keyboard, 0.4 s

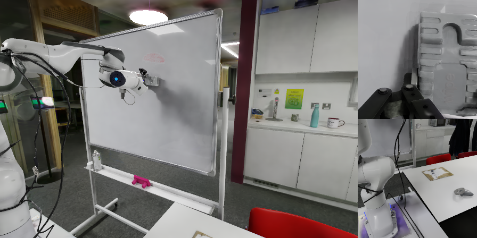R -203 -24 1102, 22 1 98, 8 -100 -1, 55. Camera 668, 0 20 98, 100 1 0

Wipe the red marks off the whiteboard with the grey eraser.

> a2 r49 w5 x41
